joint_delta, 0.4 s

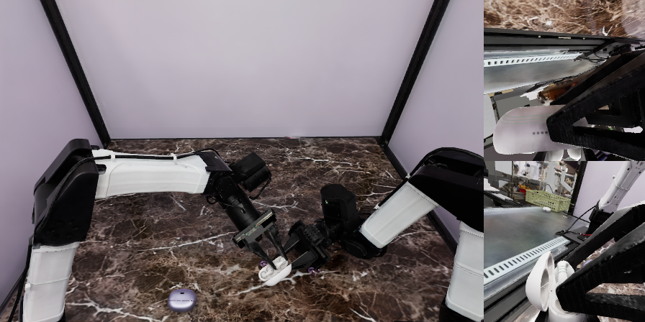R joints 47 107 31 59 -80 -31, 117 -64 118, -54 84 -5, 81 54 23, 24. L joints -58 119 93 -45 59 -94, 110 -55 148, -65 -59 -48, 54 -80 27, 26. Camera -179 13 651, 77 0 -64, 0 -100 -1

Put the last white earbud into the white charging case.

R502500500501498502476 L502502500494502501515
